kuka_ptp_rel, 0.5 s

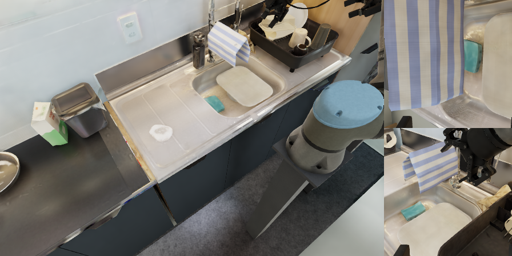R joints -109 -106 -161 33 142 -46, 327 -291 321, 63 62 -47, 70 -71 0, 88. L joints -124 -137 -69 -96 126 -45, 539 -81 252, 0 71 -70, 0 -70 -71, 88. Camera -98 713 800, 52 -29 -80, -56 -83 -6

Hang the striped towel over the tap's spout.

END
